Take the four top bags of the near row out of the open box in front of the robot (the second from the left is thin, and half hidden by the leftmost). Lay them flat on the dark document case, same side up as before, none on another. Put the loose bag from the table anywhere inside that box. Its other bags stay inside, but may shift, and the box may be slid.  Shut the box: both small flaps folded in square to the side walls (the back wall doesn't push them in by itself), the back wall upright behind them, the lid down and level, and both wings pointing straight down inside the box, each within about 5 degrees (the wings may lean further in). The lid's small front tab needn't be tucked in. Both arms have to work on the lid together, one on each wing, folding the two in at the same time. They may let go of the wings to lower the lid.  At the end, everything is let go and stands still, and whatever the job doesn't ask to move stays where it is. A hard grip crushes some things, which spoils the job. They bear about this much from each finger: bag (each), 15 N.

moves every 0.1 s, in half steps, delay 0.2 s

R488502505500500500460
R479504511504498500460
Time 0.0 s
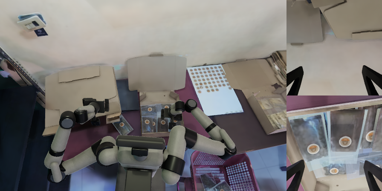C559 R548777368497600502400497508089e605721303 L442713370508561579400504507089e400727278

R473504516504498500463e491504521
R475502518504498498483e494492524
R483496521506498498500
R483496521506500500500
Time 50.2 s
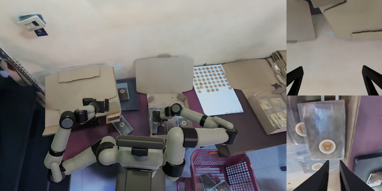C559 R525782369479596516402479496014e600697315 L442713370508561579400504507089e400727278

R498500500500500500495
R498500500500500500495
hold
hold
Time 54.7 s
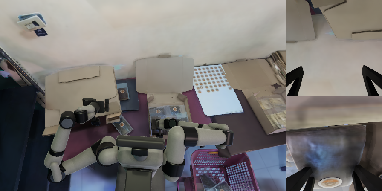C559 R524800367477591533403478492051e600705314 L442713370508561579400504507089e400727278

R500500500500500500495
R500500500500500500508
hold
hold
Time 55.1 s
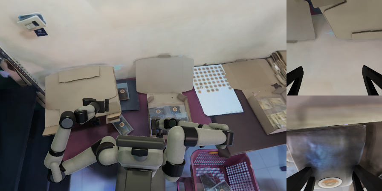C559 R524800367477591533403478492050e600705314 L442713370508561579400504507089e400727278

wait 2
R502488502496500500500
R502476506494500498500
R500468506492500499500
R501466514
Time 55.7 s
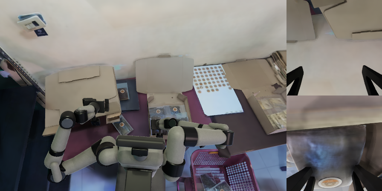C559 R524800367477592531403478493050e600704314 L442713370508561579400504507089e400727278

R497464510496498500500
R498466506492498501500
R499462512494500500500
R499462510494500500500
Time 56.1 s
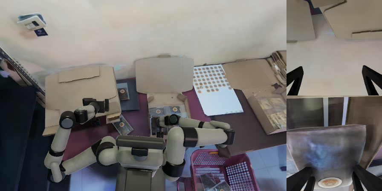C559 R525795368478594527403478494050e599701315 L442713370508561579400504507089e400727278

R499462508494500498500
R497466510496498498500
R491470513496498500500
R487472515494498502500
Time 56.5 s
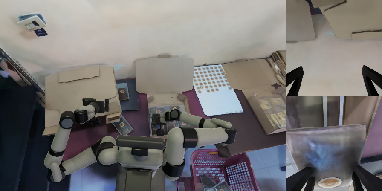C559 R526789369478595522402479496050e599698316 L442713370508561579400504507089e400727278

R485470519494498500500
R485470519496498500500
R483470517496496500500
R487478515
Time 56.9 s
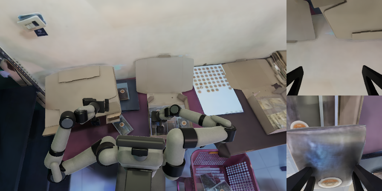C559 R524785372478596518402478496050e598696318 L442713370508561579400504507089e400727278

R483486517
R477494518500498502500
R471494520
R471494520498496502500
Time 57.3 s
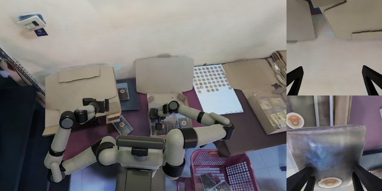C559 R521782375478596516403478496050e597696321 L442713370508561579400504507089e400727278

R471496516
R471496518500496504500
R469496516
R475496514
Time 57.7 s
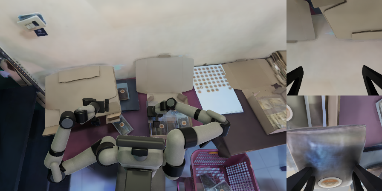C559 R517782379477596516403477494050e594699325 L442713370508561579400504507089e400727278

R475496514
R475498516500496502500
R471498518
R469498516
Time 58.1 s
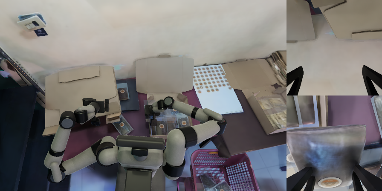C559 R512783382476596516403476493050e592702329 L442713370508561579400504507089e400727278

R469496516498496502500
R469496518
R471498518500496504500
R475496512
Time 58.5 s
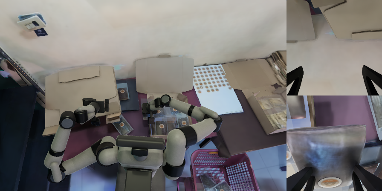C559 R508783385475596515403476492050e589704333 L442713370508561579400504507089e400727278

R477500510
R473504512
R469506512
R469506514500496502500
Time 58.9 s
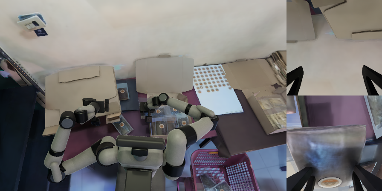C559 R503784388473595514404474491050e585707336 L442713370508561579400504507089e400727278

R471504516
R471506514
R469506512502496502500
R477502512
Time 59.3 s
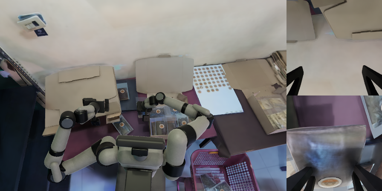C559 R498787390472595513404473490050e582710339 L442713370508561579400504507089e400727278

R477504510
R477508510500498502500
R472510508e481528509
R470510508500496504500e480528507
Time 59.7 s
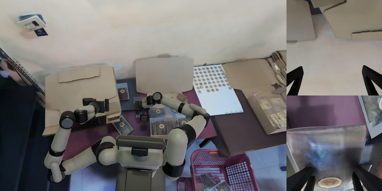C559 R494789392472595514404473489050e578713341 L442713370508561579400504507089e400727278

R470512508
R472512508
R471508510
R474504508
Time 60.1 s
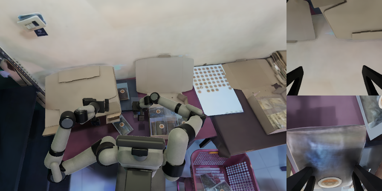C559 R490793393471595513405473488050e574718343 L442713370508561579400504507089e400727278

R474504506
R472506508500496504500
R469508510
R469508510
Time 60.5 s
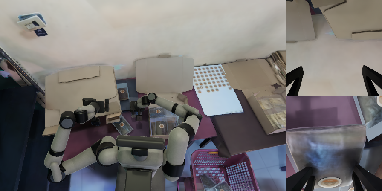C559 R485796395471595513405472488050e570721345 L442713370508561579400504507089e400727278

R466508508
R466506508
R468506508500496504500
R469504510
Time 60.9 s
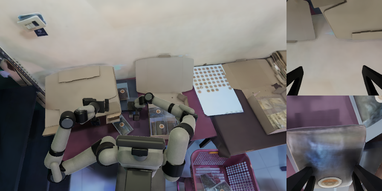C559 R481799396470595513405472487050e565723346 L442713370508561579400504507089e400727278

R469502510
R465500510
R464500508
R465500510
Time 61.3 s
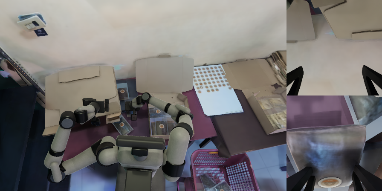C559 R476801398470594512405471486050e560726348 L442713370508561579400504507089e400727278

R474498506
R477496512
R479498519
R478498526
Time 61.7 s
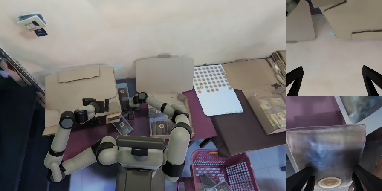C559 R471802400469594512405471485050e555727349 L442713370508561579400504507089e400727278

R479498519
R483496519
R488494525
R490494529
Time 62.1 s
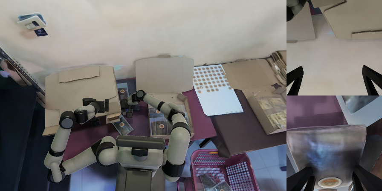C559 R468803404469594513405471486050e549727351 L442713370508561579400504507089e400727278

R491494521
R493494519
R491494521
R492494523
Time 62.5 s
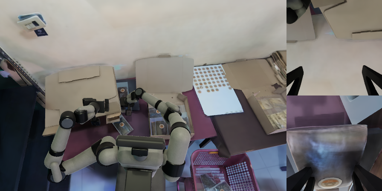C559 R466803408469594512406470486050e544726352 L442713370508561579400504507089e400727278

R493494519e478498504
R493494517
R491494513
R489494509
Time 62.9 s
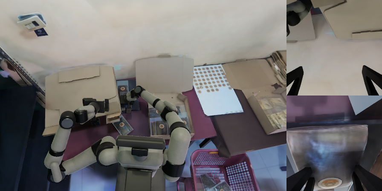C559 R466803413469594513405471485050e539724353 L442713370508561579400504507089e400727278

R489492513
R491494511
R493494511
R495494510
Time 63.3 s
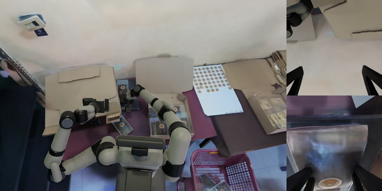C559 R465803415469594512405471485050e535723354 L442713370508561579400504507089e400727278

R495494510
R495494508
R496494502
R498496496
